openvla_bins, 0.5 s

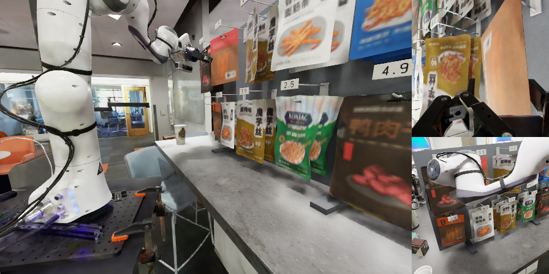R 43 -391 859, 82 45 -34, 46 -18 87, 68. Camera 291, -3 -98 -19

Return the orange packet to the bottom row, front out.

128 128 128 129 127 129 66
